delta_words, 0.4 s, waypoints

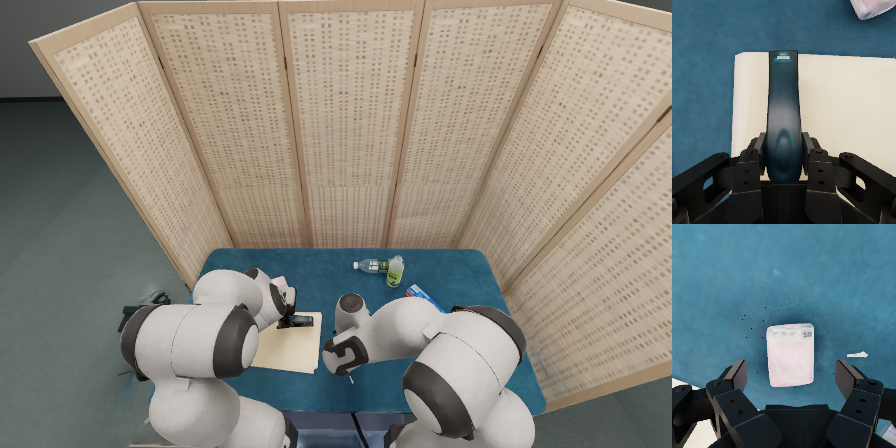R 18 1065 382, -4 100 -2, 37 0 -93, 77. L -197 1058 486, 26 96 1, 1 1 -100, 29. Camera 1144, -1 73 69, 100 2 0

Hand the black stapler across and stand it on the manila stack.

R left 8 down 21 near 5 tipaway 1 ccw 2 tipright 3 open 1 L left 4 down 41 away 11 tipnear 1 close 29
